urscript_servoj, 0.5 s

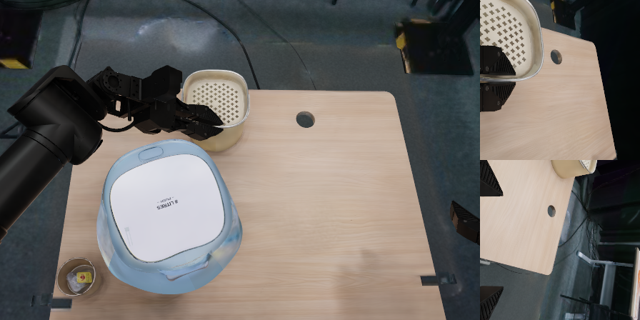R joints 58 -43 -55 -127 -50 32 28, 375 -461 212, 76 28 -59, 35 -94 1, 108. L joints -52 27 -55 -65 10 7 -58, 551 -6 125, 12 -75 -65, -98 2 -21, 9. Camera 145 1 855, 41 -7 -91, -3 -100 7
servoj([1.0151, -0.7485, -0.9566, -2.2237, -0.8756, 0.5572, 0.4877]) # right
rq_move(0) # right
servoj([-0.9025, 0.4644, -0.9604, -1.1429, 0.1717, 0.1195, -1.0209]) # left
rq_move(234) # left

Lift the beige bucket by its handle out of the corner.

servoj([-0.9339, 0.4958, -1.0189, -1.1450, 0.2296, 0.1227, -0.9781]) # left
rq_move(255) # left
